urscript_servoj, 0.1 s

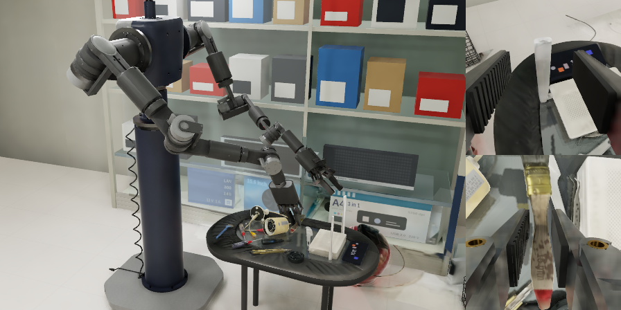R joints -43 85 35 -43 53 54 -60, 615 -75 89, 25 34 -91, 97 -13 21, 17. L joints -117 -97 147 -57 25 35 -55, 739 36 193, 76 -32 -57, -39 -92 -1, 49. Camera 953 -1674 947, -33 88 -34, 94 35 0
servoj([-0.7444, 1.4858, 0.6143, -0.7421, 0.9327, 0.9343, -1.0430]) # right
rq_move(196) # right
servoj([-2.0368, -1.6906, 2.5735, -1.0000, 0.4347, 0.6092, -0.9675]) # left
rq_move(88) # left

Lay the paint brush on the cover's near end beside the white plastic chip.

servoj([-0.7460, 1.4794, 0.5158, -0.8696, 0.8680, 0.9539, -0.8638]) # right
rq_move(244) # right
rq_move(83) # left
